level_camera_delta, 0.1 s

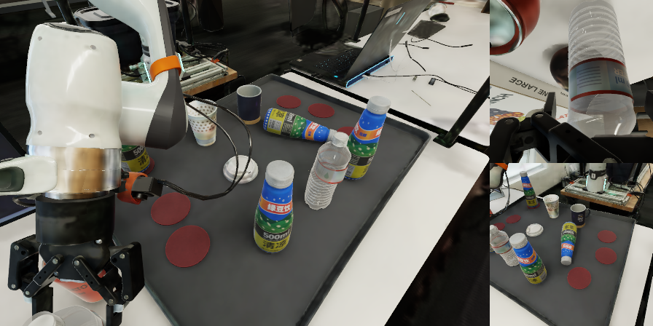R -207 341 64, -6 76 -65, 100 0 -9, 88. Camera 477, -1 71 71, 100 1 0

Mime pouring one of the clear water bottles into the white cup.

R502513485498499500501
